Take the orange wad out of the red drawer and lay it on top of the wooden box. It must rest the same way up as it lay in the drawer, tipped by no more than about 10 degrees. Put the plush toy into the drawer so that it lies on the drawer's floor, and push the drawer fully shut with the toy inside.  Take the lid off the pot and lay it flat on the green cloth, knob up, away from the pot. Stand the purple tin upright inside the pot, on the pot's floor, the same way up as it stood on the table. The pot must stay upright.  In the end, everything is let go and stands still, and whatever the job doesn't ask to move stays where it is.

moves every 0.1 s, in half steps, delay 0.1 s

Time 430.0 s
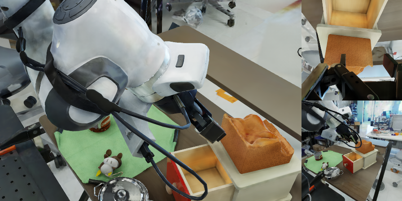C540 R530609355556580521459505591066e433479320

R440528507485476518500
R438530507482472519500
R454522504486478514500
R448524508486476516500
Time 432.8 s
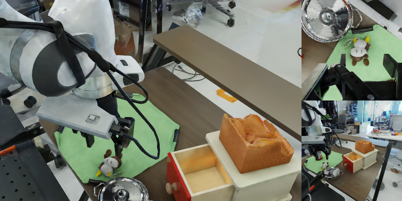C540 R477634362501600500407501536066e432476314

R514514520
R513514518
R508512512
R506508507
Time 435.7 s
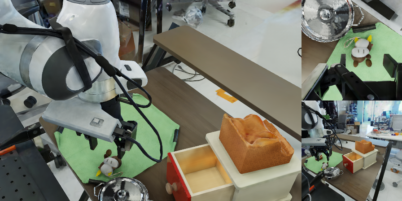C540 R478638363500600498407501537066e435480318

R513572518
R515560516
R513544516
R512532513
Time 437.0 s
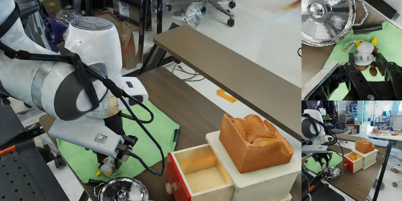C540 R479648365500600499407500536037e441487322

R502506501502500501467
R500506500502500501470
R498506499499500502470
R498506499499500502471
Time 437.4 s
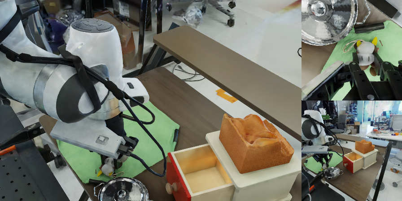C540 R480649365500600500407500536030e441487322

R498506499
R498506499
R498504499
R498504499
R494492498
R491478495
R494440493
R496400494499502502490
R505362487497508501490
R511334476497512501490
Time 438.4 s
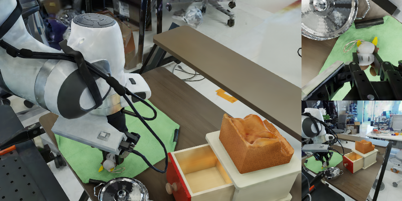C540 R481644367501600502407500538030e440485319

R500364470495508502490
R504382461495514502490
R507400458494520504490
R528428455495530507490
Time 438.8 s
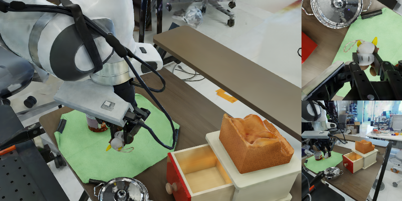C540 R487627366502600502411501546030e432476312

R545444455497538507490
R559464456498546506490
R567476459498550506490
R569486464498552506490
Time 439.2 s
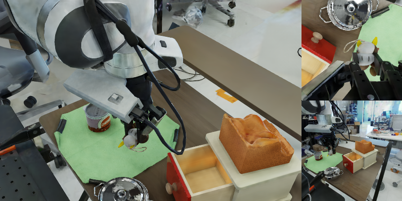C540 R496620360503600501421502561030e429473310

R569492470499554508490
R572498473499554508490
R571498475501552509490
R548498486501538509490
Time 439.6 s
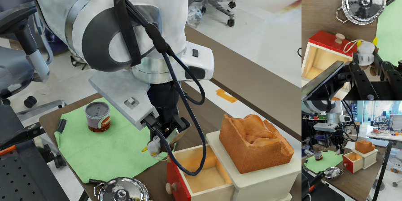C540 R509619353503600500440502580030e433476309

R540498489501534509490
R534496494501532509490
R533492493502532507490
R523492496502524507490
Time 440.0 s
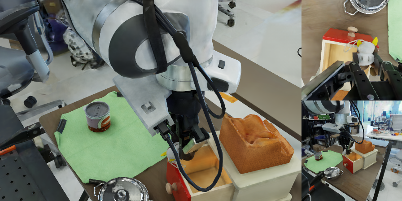C540 R518620350503600500455502589030e437479309

R515492499502520507490
R510492502501518509490
R506490502501516509490
R506490502501516509490
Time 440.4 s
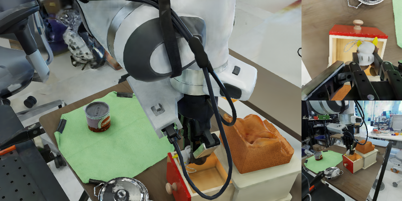C540 R523620348503600500464501593030e439481309

R503490503502514507490
R498490506502510507490
R496490505502510507490
R498488506501510509490
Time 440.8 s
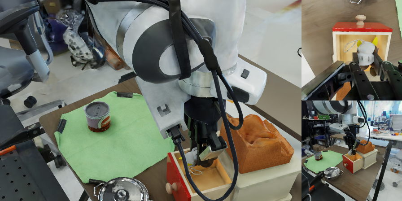C540 R526621347503600500469501595030e441482309

R493488506501510509490
R491488507501506509490
R486488510502504507490
R483488511502502507490
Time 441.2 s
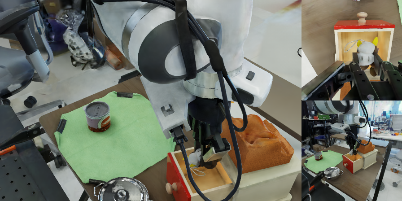C540 R527621346503600500472501596030e441482309

R483488511502502507490
R483488511502502507490
R486488510500502506490
R489488507
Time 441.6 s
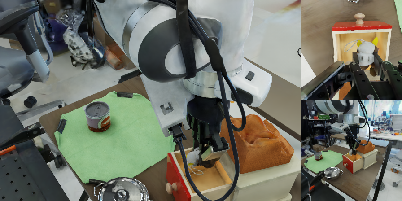C540 R526621347501600500474500597030e441483309

R493490502
R495492496
R496494494
R496496494
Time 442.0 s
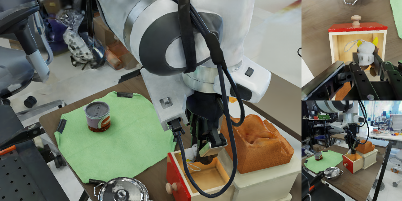C540 R526620348500600500475500597030e441482310

R495498496
R494500498
R494500498
R494500498
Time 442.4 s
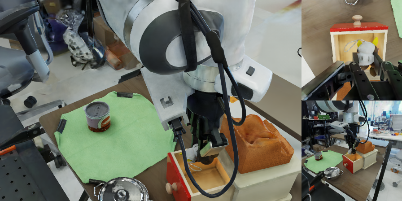C540 R526619348500600500474500597030e441482310

hold
hold
hold
hold
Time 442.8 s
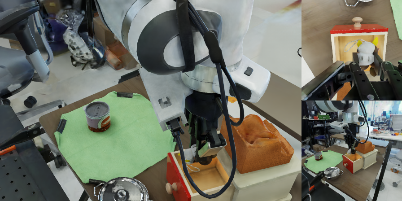C540 R525619348499600499474500597030e440482310

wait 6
R513510500501496498490
R523518502
R529544502501494498490
R535570503501494498490
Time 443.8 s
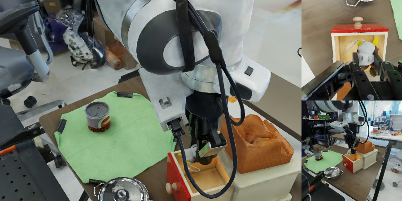C540 R525619347500600500473500596030e441482310

R533590504
R530594505
R525588507
R525564507
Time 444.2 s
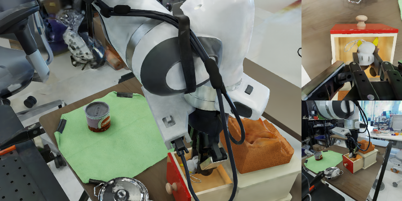C540 R526628347499600501471499596029e445486311

R525552507
R523542507
R521540506
R519538505
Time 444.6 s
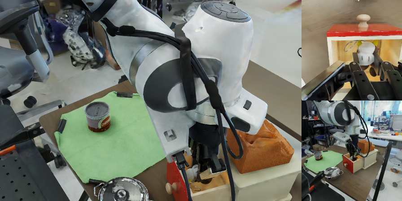C540 R527634347499600501472499596029e448490311

R518536504
R518536504
R518532504
R514526503
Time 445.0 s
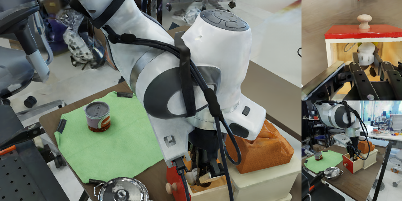C540 R527637347499600501472498596029e449492312

R512522502
R510518502
R509516499
R508516501496496499527
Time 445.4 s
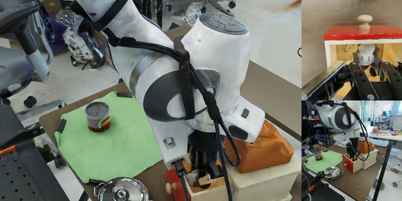C540 R527638347499600502472498596029e450493312

R508516501496496499527
R508516501496496499527
R508516501496496499518
R508516501496496499509
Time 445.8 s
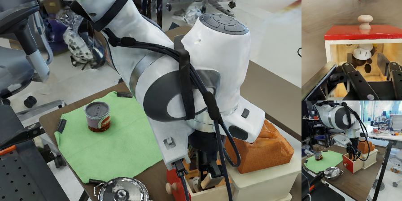C540 R527638347499600501471498596052e450493312

R508516501
R510512502
R509508503
R507504503
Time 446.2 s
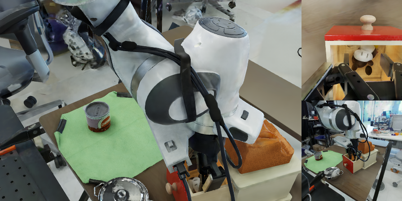C540 R527640347499600500469500595056e451494312

R504500501
hold
hold
hold
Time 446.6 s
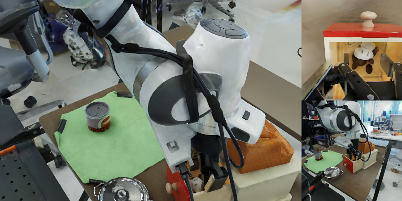C540 R528641347500600500469500595056e451495312

hold
hold
hold
hold
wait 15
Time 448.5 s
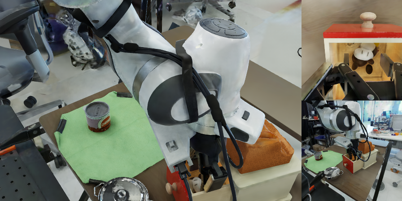C540 R528640347500600500470500595056e451495312

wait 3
R500488500
R500474500
R500444500
R498418499
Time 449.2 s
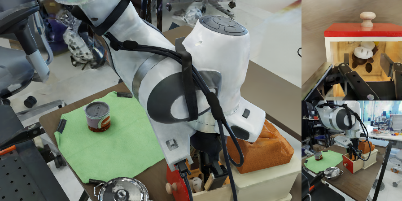C540 R528639347500600500470500595056e450493312

R483412500500500500500
R466416500501500498500
R434440505505500493460
R410464507507502488460
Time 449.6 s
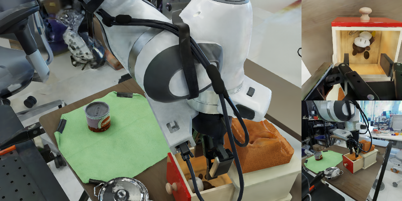C540 R529627347504600500470501595054e445487311

R393484511509502482460
R385494510508502478460
R409496504507500481468
R425506500506500485478
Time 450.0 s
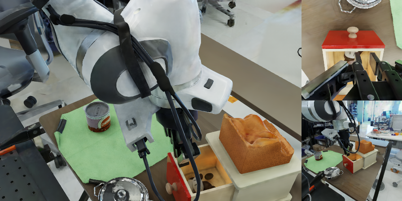C540 R516625349513599504470500595017e437479311

R441516499505502487488
R463544497502502488500
R475570499501502492500
R495580502
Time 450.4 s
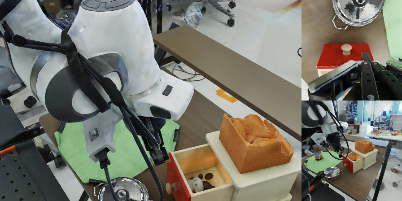C540 R506628349520598507470500595000e433477314

R511588506
R534572511
R555554514
R575536522502500494500
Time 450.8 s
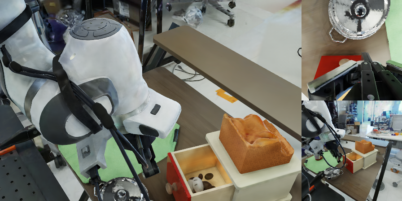C540 R504637349521598507470500595000e437482319

R585526525503500491500
R593522526506500483500
R596524528507500477500
R599526526508500473500
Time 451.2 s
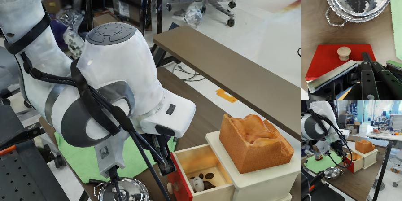C540 R513638352527596509470499595000e441486321

R596530529506500472500
R576530526504500478500
R570530524503502482500
R566526523504502482500
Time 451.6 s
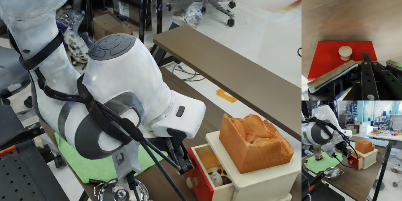C540 R523638355538592513469499595000e444492326

R558522517503502486500
R555522514502502490500
R550522510500504494500
R543520510
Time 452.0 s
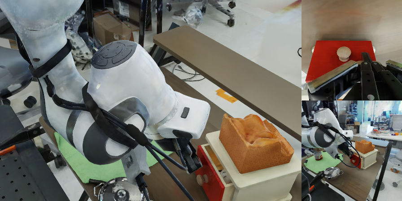C540 R528639357543589515469499595000e445496329

R541520509
R540520508
R540522508
R534522506
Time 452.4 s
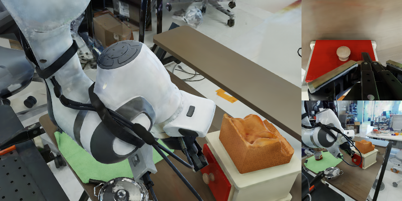C540 R531638358545588515469499595000e446497329

R535524504
R535524503
R533524502
R527524502
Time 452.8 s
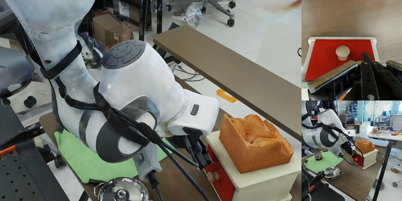C540 R534638359546588516469499595000e446498330

R523524500
R519526501
R517526500
R517526500
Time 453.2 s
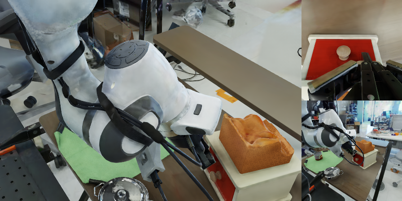C540 R535638359546587515469500595000e447499330

R515522501
R509516503
R506508502
hold
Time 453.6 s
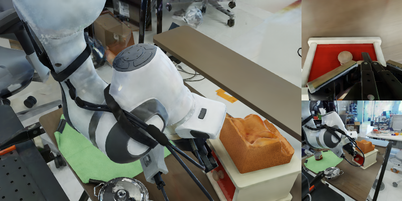C540 R536642359545588514471499596000e448501330

R502496501
R501494498
R501494498
R501494498
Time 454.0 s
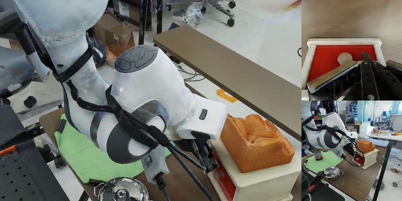C540 R537642359545588514471500596000e449501330

R498494499
R498494499
R498496499
R498496499
R498496499
R498496499
R498496499
R498496499
R498496499
R498496499
R496498499
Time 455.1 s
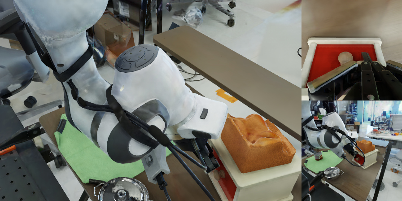C540 R537642359545588514470500596000e449501330

R496498499
R496500499
R494500498
R494502498
R494502498
R496502499
hold
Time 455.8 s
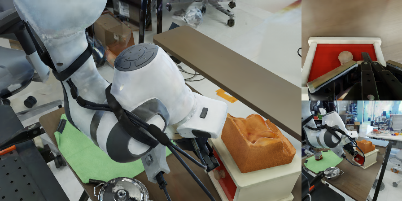C540 R537641359545588514470500596000e448501330

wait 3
R488496498
R475494493
R448488485499498504500
R427480479497498507500
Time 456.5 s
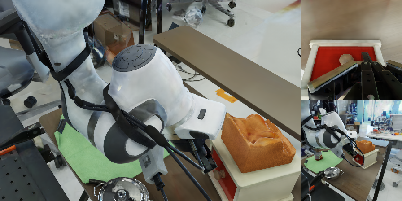C540 R535641358544589514470500596000e448500330

R427478479497498507500
R417476476495496513538
R411480471493494519538
R401484467490494526534
